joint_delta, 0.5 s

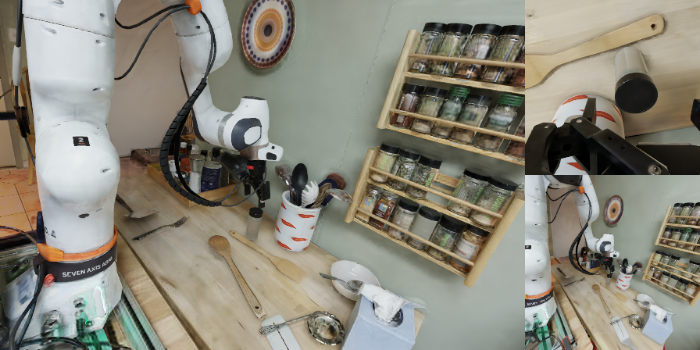R joints -7 1 10 -148 -9 161 21, 495 24 150, 19 -4 -98, 19 98 0, 88. Camera -96 -520 570, 69 62 -37, 71 -68 18

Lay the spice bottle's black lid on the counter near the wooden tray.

R494505500504499508488500
